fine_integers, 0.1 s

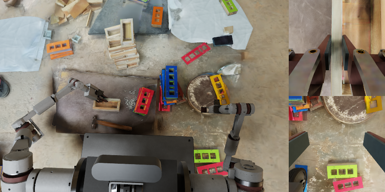R 393 -399 282, 26 0 -97, 0 -100 0, 78. L 519 252 45, -1 -47 -88, -100 3 0, 14. Camera 36 -44 1443, 35 2 -94, 4 -100 -1
39327,-39891,28188,31123,17,4124,7820,51902,25192,4548,19223,-19716,4744,1444

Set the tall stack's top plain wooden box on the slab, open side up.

39316,-39908,28192,31130,15,4109,7820,51652,25031,4212,19147,-19647,4902,0
